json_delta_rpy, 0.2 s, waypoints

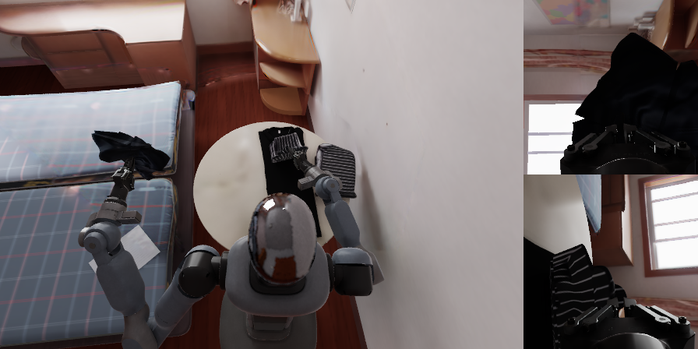R 608 -81 181, 84 48 -26, 28 4 96, 8. L 383 511 441, 100 -3 -3, -4 -2 -100, 10. Camera -128 34 1257, 48 1 -88, 2 -100 0

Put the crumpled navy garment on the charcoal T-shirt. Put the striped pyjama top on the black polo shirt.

{"right": {"position": {"x": -20.4, "y": -2.4, "z": -13.0}, "rotation": {"roll": -0.3, "pitch": 2.1, "yaw": -0.1}, "grip": 0.00}, "left": {"position": {"x": -0.1, "y": 0.0, "z": 0.2}, "grip": 0.00}}
